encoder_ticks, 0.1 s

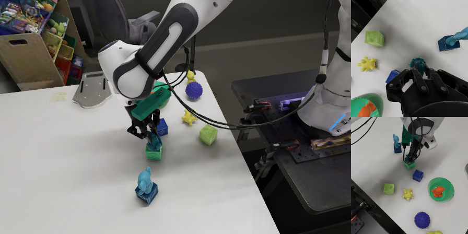R joints -7 50 -5 -92 19 123 30, 596 -72 108, -24 26 -93, 79 61 -4, 26. Camera 611 400 726, -14 -66 -74, -98 21 0
1972,2614,1987,996,2262,3443,2391,26

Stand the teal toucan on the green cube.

1972,2612,1987,994,2261,3444,2392,6
